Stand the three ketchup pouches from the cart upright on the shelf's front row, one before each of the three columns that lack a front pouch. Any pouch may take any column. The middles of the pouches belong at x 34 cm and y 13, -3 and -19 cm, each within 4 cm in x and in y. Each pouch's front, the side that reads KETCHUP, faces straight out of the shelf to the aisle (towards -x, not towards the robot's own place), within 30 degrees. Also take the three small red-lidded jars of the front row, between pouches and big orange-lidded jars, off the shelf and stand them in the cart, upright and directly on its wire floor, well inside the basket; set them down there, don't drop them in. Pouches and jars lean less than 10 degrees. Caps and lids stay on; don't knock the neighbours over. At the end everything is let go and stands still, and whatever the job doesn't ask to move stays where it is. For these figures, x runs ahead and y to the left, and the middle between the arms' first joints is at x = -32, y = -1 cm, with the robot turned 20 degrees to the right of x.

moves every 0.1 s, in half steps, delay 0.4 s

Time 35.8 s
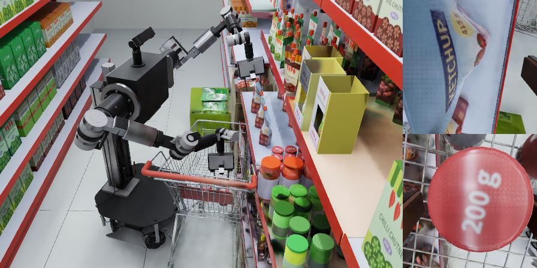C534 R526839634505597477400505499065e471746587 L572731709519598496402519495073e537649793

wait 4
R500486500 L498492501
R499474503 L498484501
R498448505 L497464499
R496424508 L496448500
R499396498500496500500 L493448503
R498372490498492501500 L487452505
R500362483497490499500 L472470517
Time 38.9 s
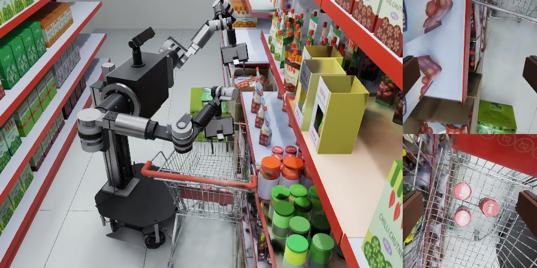C534 R520764606508597476401505485066e478708551 L550717723519598496402519495074e526642809

hold
hold
hold
hold
hold
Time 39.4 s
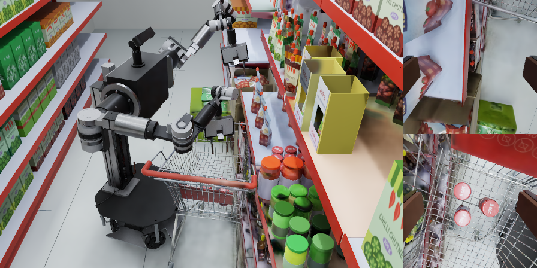C534 R520764606508597476401505485066e478708551 L549717723519598496402519495074e526642809

done
